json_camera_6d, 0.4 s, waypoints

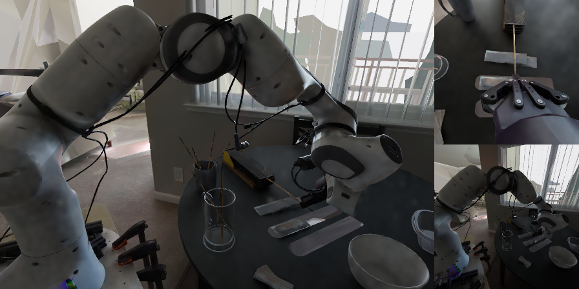R 283 192 810, -27 53 80, 89 -17 41, 5. Camera 562, 1 -92 -39
{"arm": {"position": [0.283, 0.192, 0.810], "rotation": [-0.359, -0.829, 0.429, 0.894, -0.173, 0.414], "gripper": 0.005}}

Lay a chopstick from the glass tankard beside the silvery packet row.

{"arm": {"position": [0.281, 0.191, 0.814], "rotation": [-0.359, -0.830, 0.428, 0.893, -0.172, 0.416], "gripper": 0.000}}
